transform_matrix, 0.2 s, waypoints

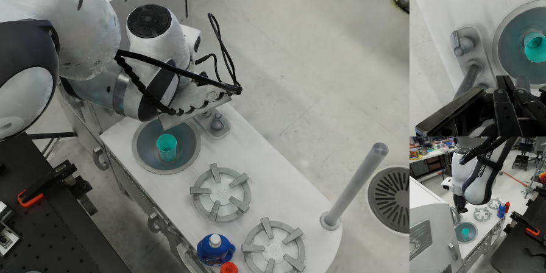R 637 198 137, 20 5 -98, -95 24 -18, 3. Camera 323 -274 1052, 29 37 -88, 79 -61 0
matrix: -0.231 -0.952 0.199 0.637 -0.968 0.245 0.046 0.198 -0.092 -0.182 -0.979 0.137; gripper: 0.003

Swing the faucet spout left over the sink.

matrix: -0.240 -0.946 0.219 0.639 -0.966 0.255 0.040 0.168 -0.094 -0.202 -0.975 0.146; gripper: 0.032
